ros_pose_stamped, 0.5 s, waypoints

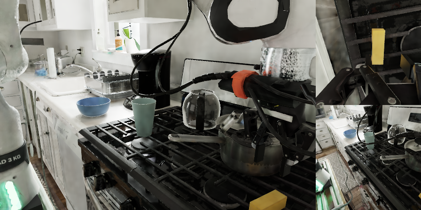R 404 -439 146, 0 0 -100, 15 99 0, 51. Camera -10 -605 379, 60 75 -28, 78 -63 0
pose: {position: {x: 0.4043, y: -0.4390, z: 0.1461}, orientation: {x: -0.076, y: -0.997, z: -0.002, w: 0.003}}
gripper: {position: 0.0512}

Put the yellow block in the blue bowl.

pose: {position: {x: 0.3987, y: -0.4416, z: 0.0555}, orientation: {x: -0.081, y: -0.997, z: 0.003, w: 0.001}}
gripper: {position: 0.0510}
